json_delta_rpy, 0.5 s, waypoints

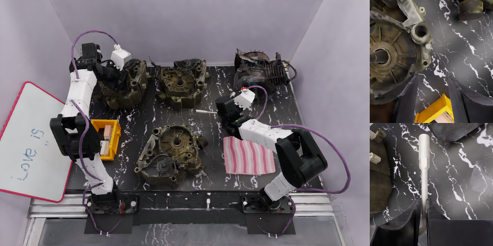R 394 -168 111, 85 -24 -47, -43 -83 -36, 8. L 453 288 200, 52 -42 -74, -63 -77 0, 40. Camera -183 18 949, 51 0 -86, 0 -100 0

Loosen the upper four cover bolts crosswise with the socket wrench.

{"right": {"position": {"x": 12.0, "y": -10.0, "z": -7.3}, "rotation": {"roll": -0.9, "pitch": 0.1, "yaw": -2.0}, "grip": 0.00}, "left": {"position": {"x": -0.1, "y": -0.2, "z": -0.2}, "rotation": {"roll": 0.0, "pitch": 0.0, "yaw": -0.1}}}
